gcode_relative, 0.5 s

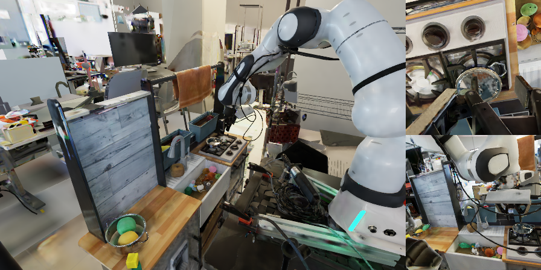R 610 -360 168, 20 -4 -98, 15 99 -1, 45. Camera 143 604 669, 49 -75 -44, -84 -54 0

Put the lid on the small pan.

G91 G1 X0.5 Y0.2 Z0.4 A0.0 B0.0 C0.0 S45.0
